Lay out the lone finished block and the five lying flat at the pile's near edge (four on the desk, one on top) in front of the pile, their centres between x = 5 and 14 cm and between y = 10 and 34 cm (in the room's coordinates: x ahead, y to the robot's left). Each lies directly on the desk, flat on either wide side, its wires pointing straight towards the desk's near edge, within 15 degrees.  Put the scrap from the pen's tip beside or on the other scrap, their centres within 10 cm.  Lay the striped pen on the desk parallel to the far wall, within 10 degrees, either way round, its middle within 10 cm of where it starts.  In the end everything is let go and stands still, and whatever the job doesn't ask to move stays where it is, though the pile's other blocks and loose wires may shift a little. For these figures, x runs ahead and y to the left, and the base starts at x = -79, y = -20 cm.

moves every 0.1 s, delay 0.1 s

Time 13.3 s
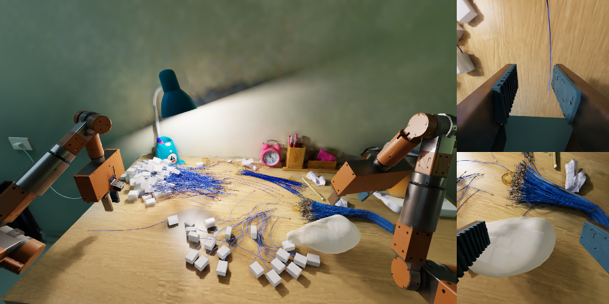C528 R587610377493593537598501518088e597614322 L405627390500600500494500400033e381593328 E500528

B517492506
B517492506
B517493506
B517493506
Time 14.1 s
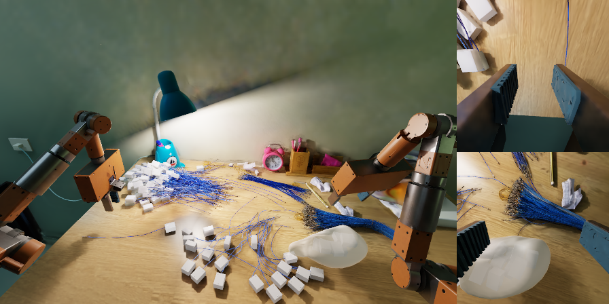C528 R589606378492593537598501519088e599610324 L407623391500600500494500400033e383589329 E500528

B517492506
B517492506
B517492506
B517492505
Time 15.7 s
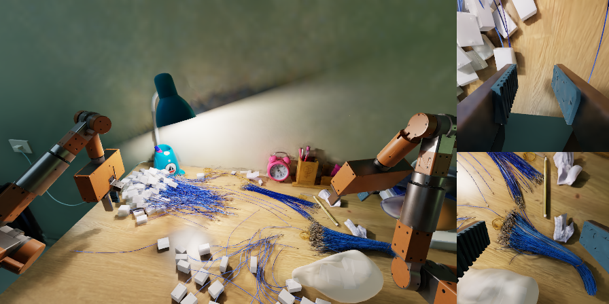C528 R588607379492593537598501519088e598611325 L406624390500600500495500400033e382590328 E500528

B517492506
B513494504
B508496502
hold
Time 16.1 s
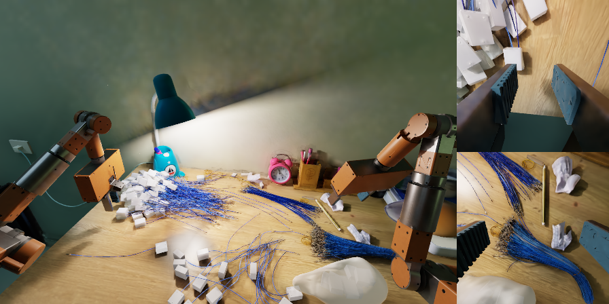C528 R587605376492593537598501519088e598609321 L405622388500600500495500400033e382588325 E500528

hold
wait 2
L500503503
L501505506
L501505506
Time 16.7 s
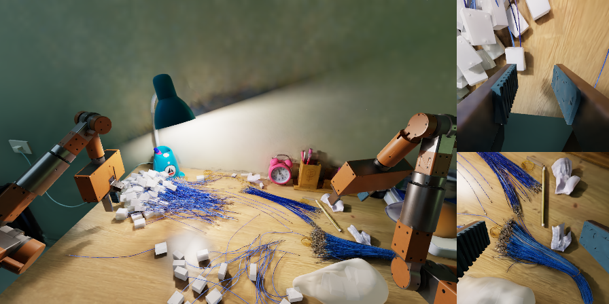C528 R586606375492593537598501519088e597609321 L404623388500600500495500400033e381588326 E500528

L501505506
L501504505
L501503505
L501503505e507503501
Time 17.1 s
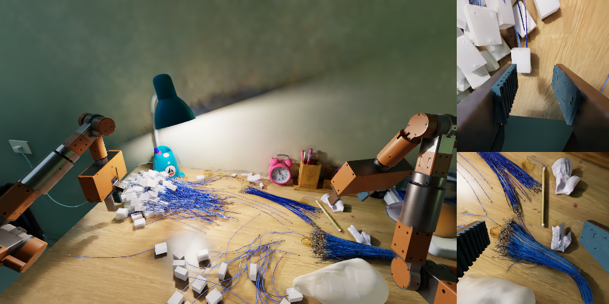C528 R587606375492593537598501519088e597609321 L405625391500600499495500400033e382588326 E500528

L501503504e508504501
L502504503
L501503503
L501502503
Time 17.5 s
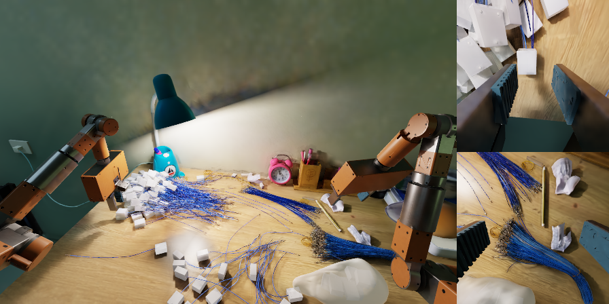C528 R587606375492593537598501519088e597609321 L405626392500600500495500400033e384588327 E500528

L501502503
L501502503
L500503502
L500503502
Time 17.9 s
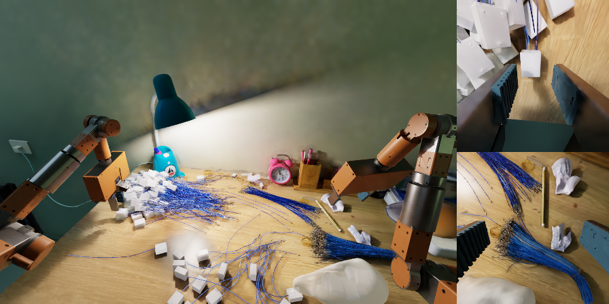C528 R587606375492593537598501519088e597609321 L405627394500600500495500400033e385588327 E500528

L501503501e505505499
L500502501e505506499
L501503501
L501503500
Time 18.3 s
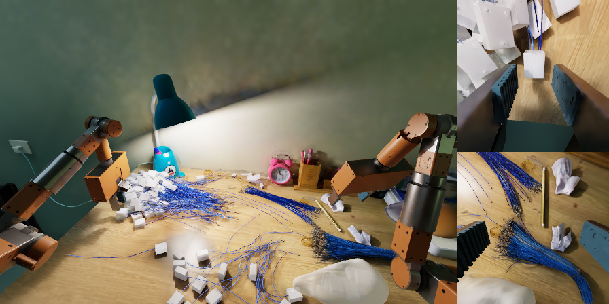C528 R587606375492593537598501519088e597609321 L405628395500600500495500400033e387588327 E500528

L500503500
L500503500
L500503500
L500504500
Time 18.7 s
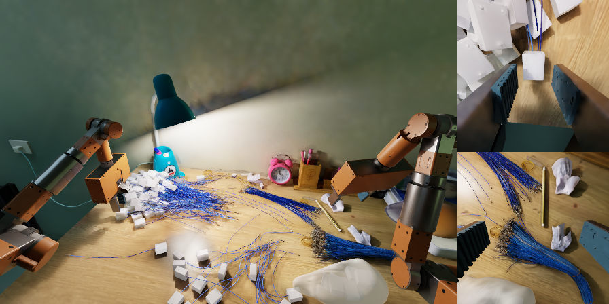C528 R587606375492593537598501519088e597609321 L405629395500600500495500400033e387589327 E500528

L500504500
hold
Le503504499
Le503504499
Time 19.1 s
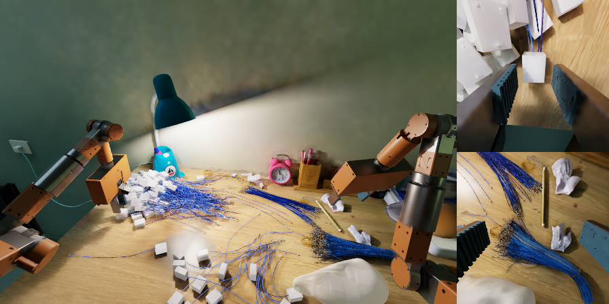C528 R587606375492593537598501519088e597609321 L405631395500600500495500400033e387590327 E500528

hold
hold
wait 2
L501503500501500500500
L501507500
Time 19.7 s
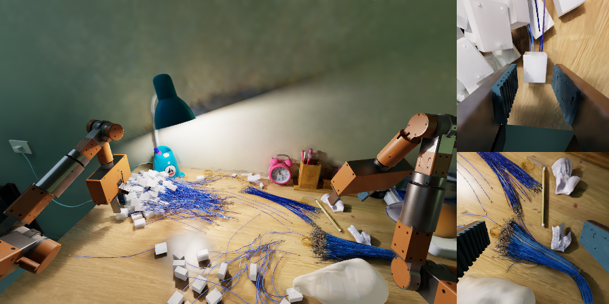C528 R587606375492593537598501519088e597609321 L406631395500600500495500400033e388591327 E500528

L501508499
L501508499
L500505500
L500504500
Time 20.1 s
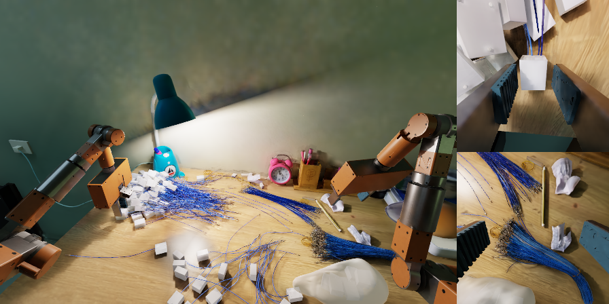C528 R587606375492593537598501519088e597609321 L406634394500600500494500400033e388593326 E500528

L500506500
L500504500
L500503500
L500505500
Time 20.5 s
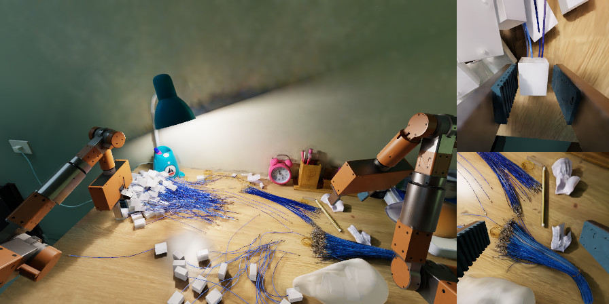C528 R587606375492593537598501519088e597609321 L406636394500600500494500400033e388594326 E500528

L500504500
L500501500500500500483
L500499500500500500483
L500500500500500500491
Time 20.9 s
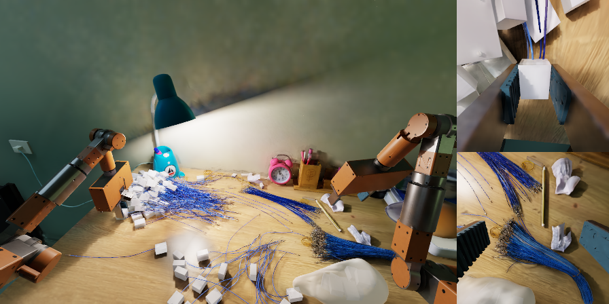C528 R587606375492593537598501519088e597609321 L406637395500600501495501400024e388595325 E500528

L500500500500500500492
L500500500500500500492
L500500500500500500492
L499494499500504500490
L499488499500508500490
L497489498500513500490e499497501
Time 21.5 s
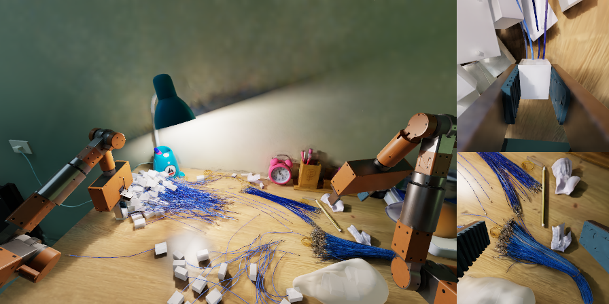C528 R587606375492593537598501519088e597609321 L406636394500600500490500400024e387594325 E500528

L496491497500517500490e496499499
L498496498500510500490
hold
hold
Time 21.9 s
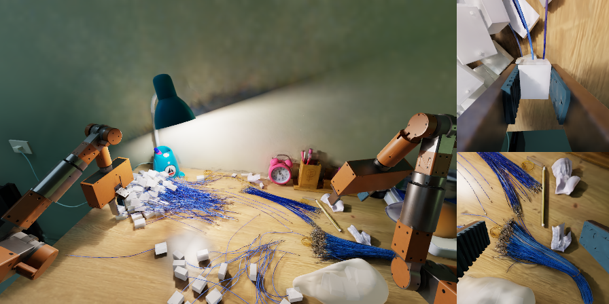C528 R587606375492593537598501519088e597609321 L405633394500600500474500404024e386593325 E500528

hold
L497500496500506500490
L493500493500513500490
L491501492500515500490
L490502491500515500490
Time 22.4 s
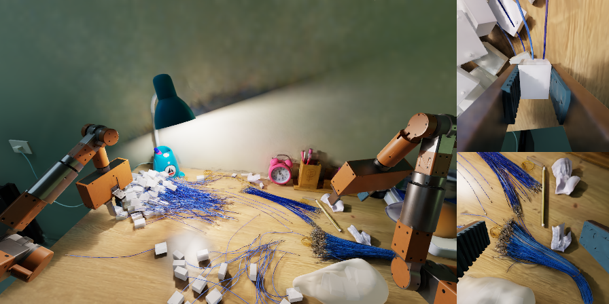C528 R587606375492593537598501519088e597609321 L403633392500600501461501408024e383594324 E500528

L490501491500515500490
L490501491500515500490
L490501490500515500490
L490501490500514500490
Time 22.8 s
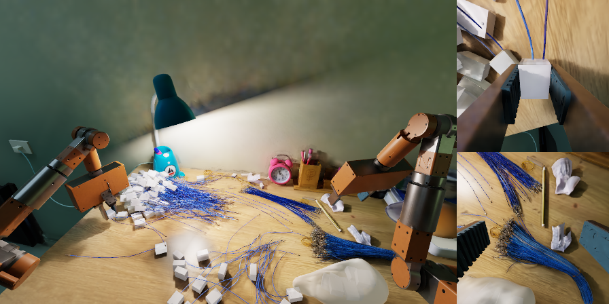C528 R587606375492593537598501519088e597609321 L399633388501600501441501420024e377595322 E500528

L491502491500514500490
L491502491500515500490
L490501491500515500490
L490501491500515500490
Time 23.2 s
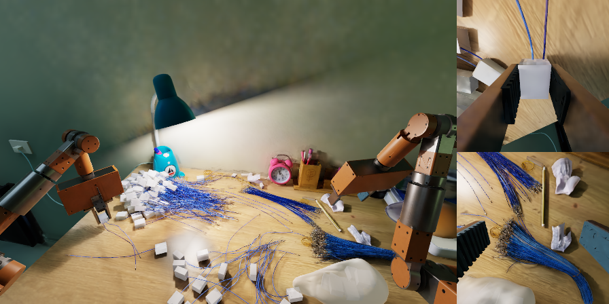C528 R587606375492593537598501519088e597609321 L395634384501600501424501435024e371596319 E500528

L490501491500515500490
L490501491500514501490
L490501490501514501490
L491501490500515500490
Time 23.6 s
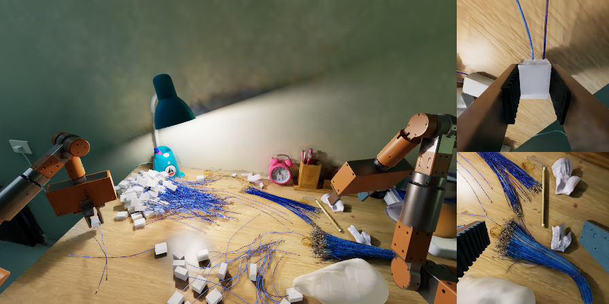C528 R587606375492593537598501519088e597609321 L391634380500600501411501454024e365597315 E500528

L490502491500515500490
L490501491500515500490
L490501490500515500490
L491501491500515500490
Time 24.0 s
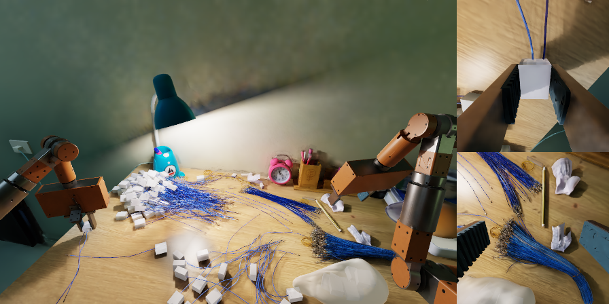C528 R587606375492593537598501519088e597609321 L388634376500600500403501474024e360597312 E500528

L490501491500514500490
L490501491500514500490
L491504492500515501490
L493507493500515501490
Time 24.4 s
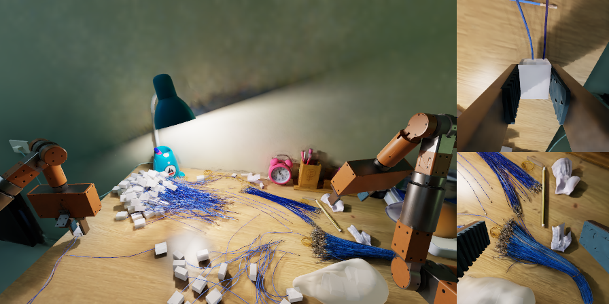C528 R587606375492593537598501519088e597609321 L383635372501600501400501500024e354597308 E500528

L496510495500515500490
L498511498500515500490
L499508499500508500490
L500506500500502500490e491490497
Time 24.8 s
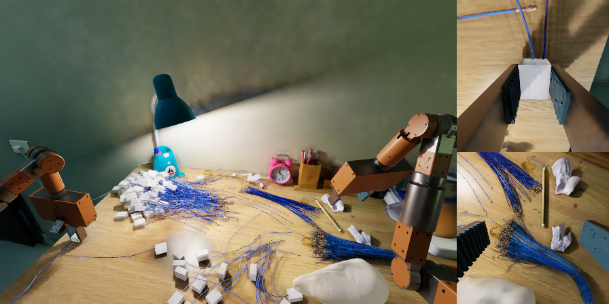C528 R587606375492593537598501519088e597609321 L382639370500600501402500521024e351597305 E500528

L500505500e490487498
L498504499
L499502499500500500516
L500501500500500500516
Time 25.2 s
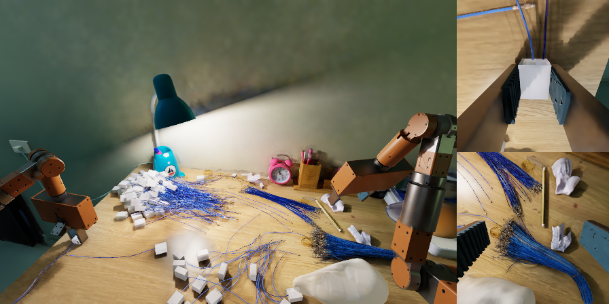C528 R587606375492593537598501519088e597609321 L382641370500600501403500523024e348594304 E500528

L500500500500500500510
hold
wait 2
L500495500
L500489500
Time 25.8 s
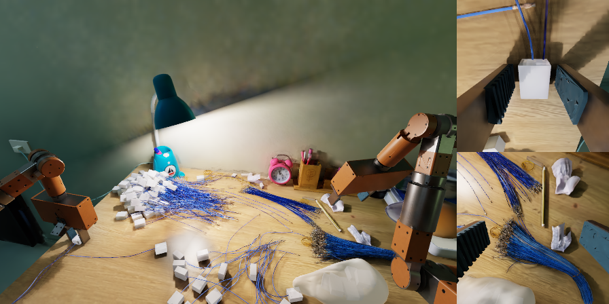C528 R587606375492593537598501519088e597609321 L382641370500600501403500523039e348594304 E500528

L502484502500498500500e497483505
L503480505500496500500e498480508
L503482506500492500500
L505488506500489500500
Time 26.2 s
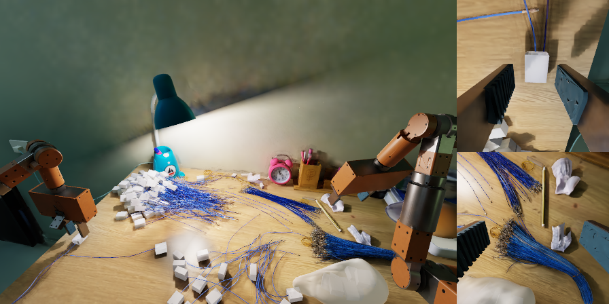C528 R587606375492593537598501519088e597609321 L383634371501600501402500518039e348589306 E500528

L504494504500494500500
L501499501
hold
hold
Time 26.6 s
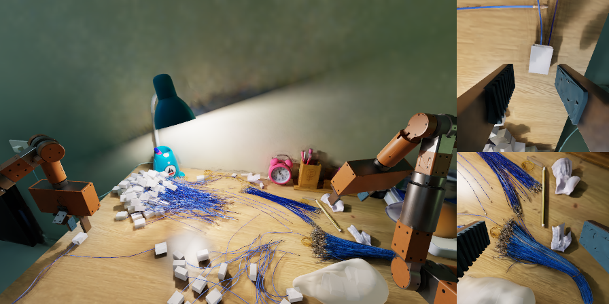C528 R587606375492593537598501519088e597609321 L384632372501600501401501511039e350588309 E500528

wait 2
L504499504500495500493
L507499508500490500493
L509500510500488500500
L509500510500488500500
L509499509500488500500
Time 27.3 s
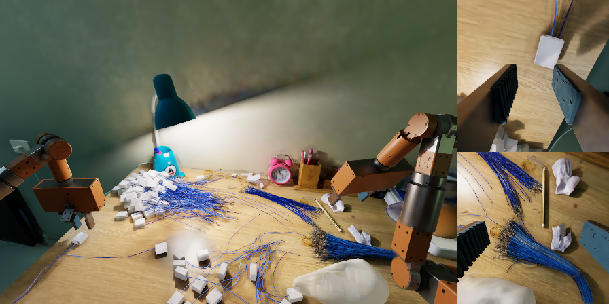C528 R587606375492593537598501519088e597609321 L387632375500600500400501496033e353588311 E500528

L509499509500488500500
L509500510500488500500
L509500510500488500500
L509499510500488500500
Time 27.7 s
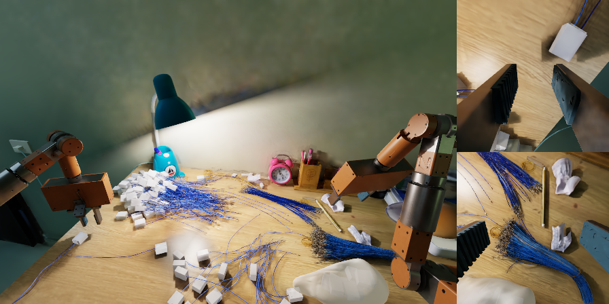C528 R587606375492593537598501519088e597609321 L390632380500600500403500477033e358588315 E500528

L510499510500488500500e517505508
L510500510500489500500e517506508
L510500510500489499500
L509499509500488499500
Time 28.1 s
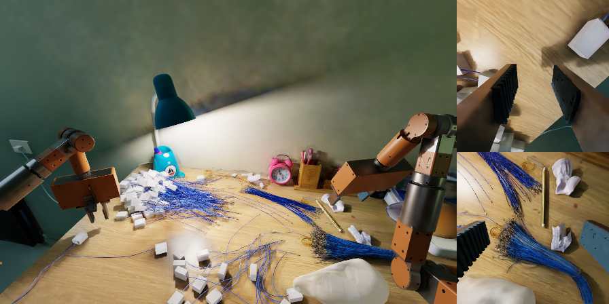C528 R587606375492593537598501519088e597609321 L394632383500600500408500462033e364589318 E500528

L509499509500488500500
L508500509500488500500
L507500508500488500500
L507500507500488500500e515504505
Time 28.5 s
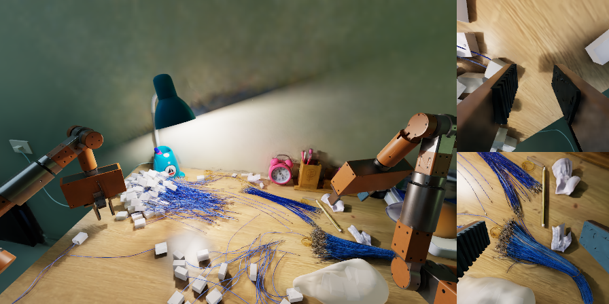C528 R586606375492593537598501519088e597609321 L397632388500600500418500443033e370589321 E500528

L507499507500488500500e515505505
L507500505500488500500
L506500505500488500500
L505500505500488499500
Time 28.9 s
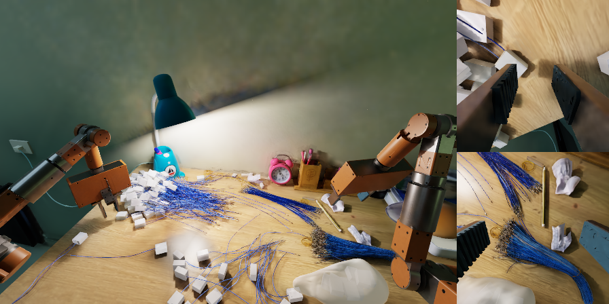C528 R586606375492593537598501519088e597609321 L400632391500600500430500428033e376590323 E500528

L504499505500488499500
L503499504500488500500
L504500503500488500500
L504500503500488500500e512504502
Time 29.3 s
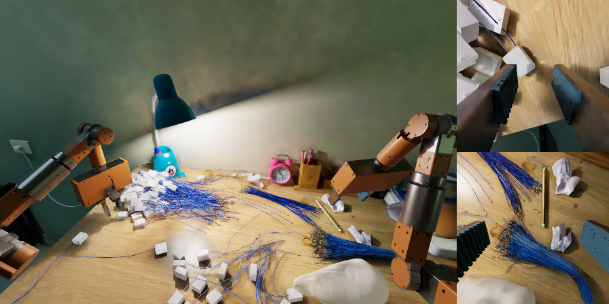C528 R586606375492593537598501519088e597609321 L401632392500600500445500416033e379590324 E500528

L503500503500488500500e512505502
L504500503500488500500
L503500503500488500500
L502501503500489500500
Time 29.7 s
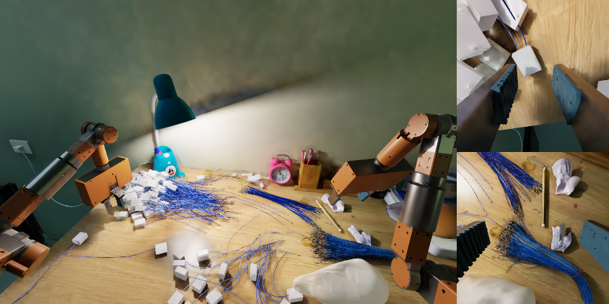C528 R586606375492593537598501519088e597609321 L403632394500600500462500408033e383591325 E500528

L502502502500489500500
L502502501500488500500
L501503501500488500500
L501503501500488500500
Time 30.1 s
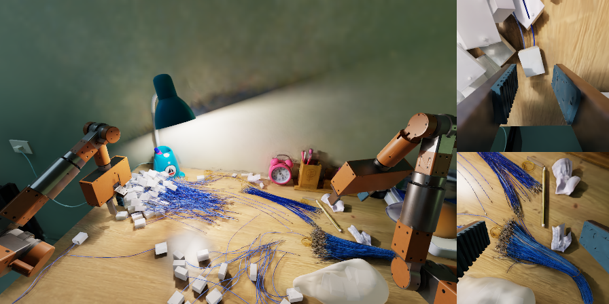C528 R586606375492593537598501519088e597609321 L403632395500600501477501403033e385591326 E500528

L501503500500488500500
L501503500500488499500
L500503500500488499500
L500503500500492500500e508506500
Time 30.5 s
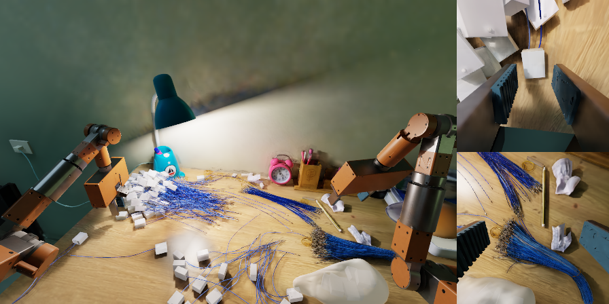C528 R586606375492593537598501519088e597609321 L403634395500600501498501400033e387593326 E500528

L501504500500495500500e508506500
L501502500
hold
hold
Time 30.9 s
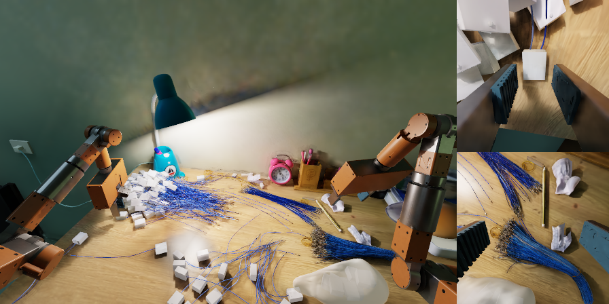C528 R586606375492593537598501519088e597609321 L403635395501600501505501400033e389594326 E500528

hold
L500504500
L499507500
L499508500
L500508500
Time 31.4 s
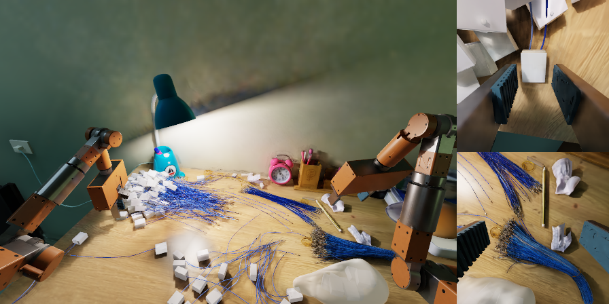C528 R586606375492593537598501519088e597609321 L403637395501600501505500400033e389595325 E500528

L500507500
L500507500
L500506500
L500506500
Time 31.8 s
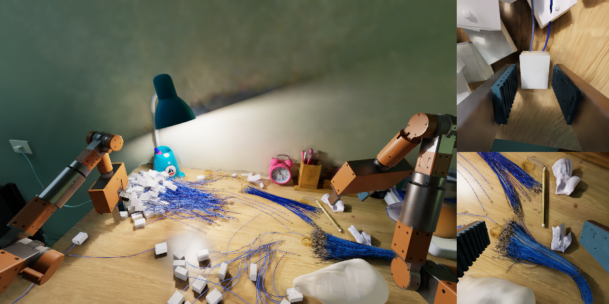C528 R586606375492593537598501519088e597609321 L403640395501600501505500400033e389597325 E500528

L500503500500500501483
L500501499500500501483
L500500500500500500491
L500500500500500500492
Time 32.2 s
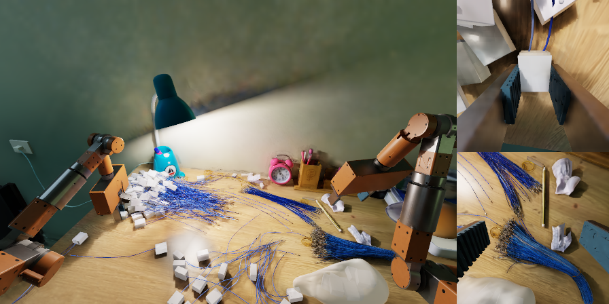C528 R586606375492593537598501519088e597609321 L403641395500600501505501400024e389597324 E500528

L500500500500500500492
hold
L500496500500501500490
L499492499500502500490
L496487496500507500490
L494485493500511500490
L494488494500512500490
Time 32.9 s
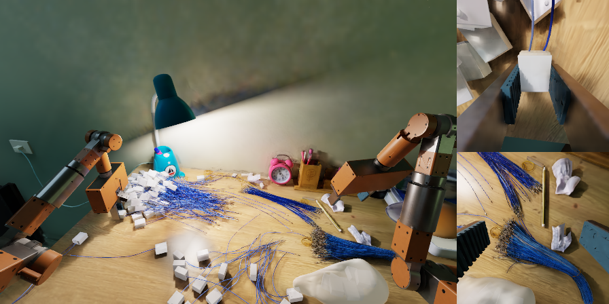C528 R586606375492593537598501519088e597609321 L402637394500600500498500400024e387596324 E500528

L495491495500512500490
L497495497500506500490
hold
hold
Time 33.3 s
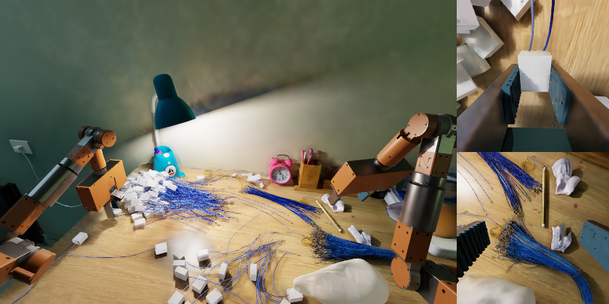C528 R586606375492593537598501519088e597609321 L401634392500600500485500401024e384595324 E500528

hold
L499501499500508500490
L497501498500516500490
L495500496500517500490
L495500495500517500490
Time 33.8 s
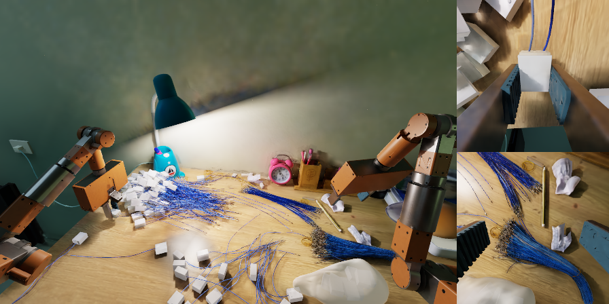C528 R586606375492593537598501519088e597609321 L400634391500600500470500405024e383595324 E500528

L495500496500518500490
L495501496500518500490
L495501496500517500490
L495500495500517500490
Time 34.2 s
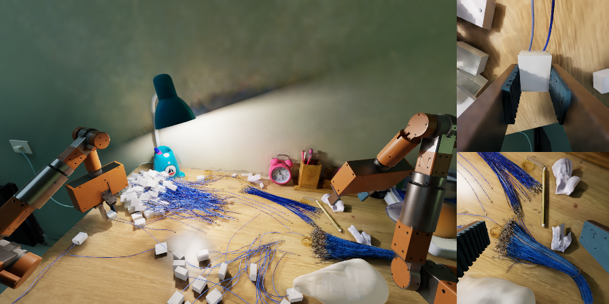C528 R587606375492593537598501519088e597609321 L398634389500600500445500417024e378595322 E500528

L495500495500517500490
L495501496500517501490
L496501496500517501490
L496500496500517500490
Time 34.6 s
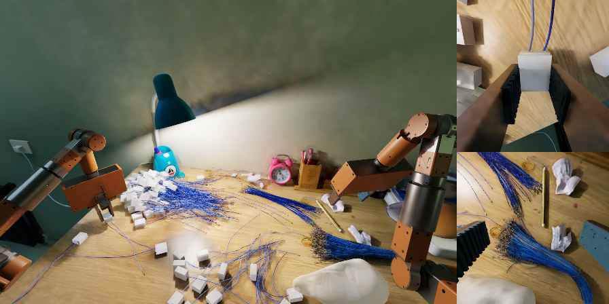C528 R587606375492593537598501519088e597609321 L397634387500600500424500434024e374595321 E500528

L495500496500518500490
L495500495500518500490
L495500495500517500490
L495501496500517500490
